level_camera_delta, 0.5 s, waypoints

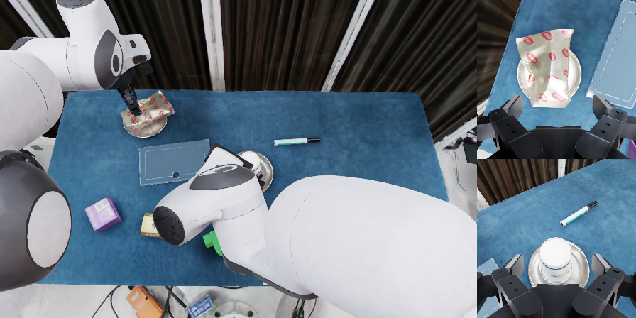R 20 733 279, 39 71 59, 84 -1 -55, 85. L -282 736 471, 0 100 -1, 42 -1 -91, 85. Camera 876, 1 93 38, 100 -1 0

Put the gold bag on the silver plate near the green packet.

R500500500500500500500 L504579515501498500500
